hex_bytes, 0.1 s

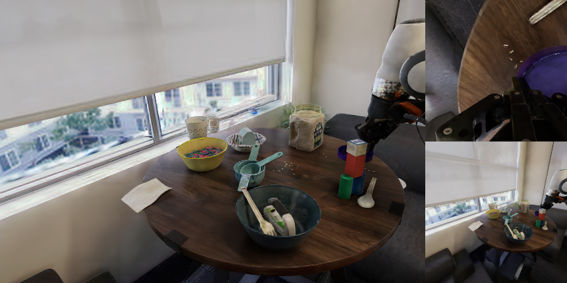R 434 351 694, -6 98 20, -97 -1 -24, 4. Camera 423, -3 39 92, 100 9 0

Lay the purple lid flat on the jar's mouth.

800800800800800800FF2
